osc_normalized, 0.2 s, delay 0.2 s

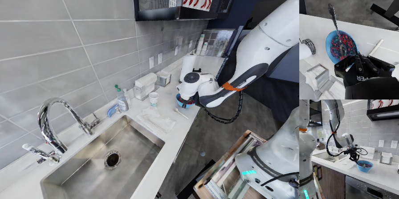R 478 -4 68, 21 -37 -90, -50 75 -43, 4. Camera 158 511 596, 66 -38 -65, -52 -85 -3

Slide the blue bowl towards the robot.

[-0.008, -0.004, -0.052, -0.006, 0.004, 0.001, 0.99]
